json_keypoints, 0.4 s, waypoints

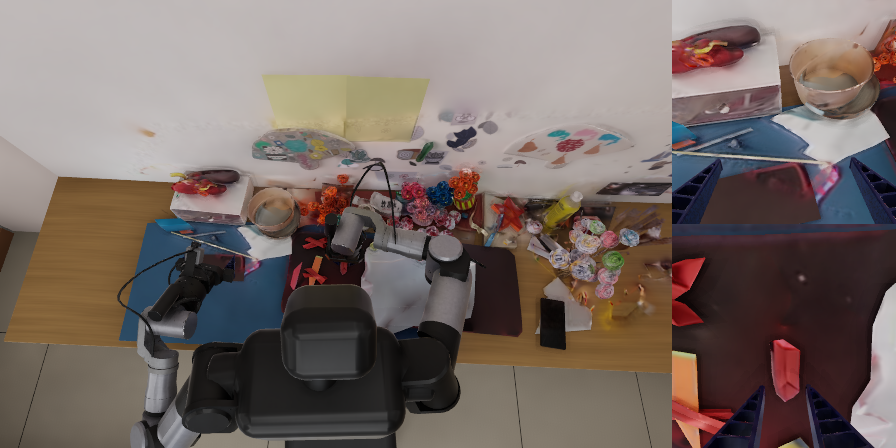R 347 -60 34, 1 6 -100, -12 -99 -6, 34. L 349 325 180, 80 -20 -56, -25 -97 -1, 103. Camera 7 -46 1308, 35 1 -94, -3 -100 -2
{"right": {"points": [345.9, -66.6, 154.3, 350.5, -33.1, 36.0, 343.7, -86.9, 32.9]}, "left": {"points": [252.8, 348.9, 247.2, 334.1, 265.2, 179.3, 364.8, 384.7, 180.9]}}

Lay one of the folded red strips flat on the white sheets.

{"right": {"points": [347.0, -66.5, 134.0, 351.4, -33.3, 15.7, 345.2, -86.5, 12.7]}}
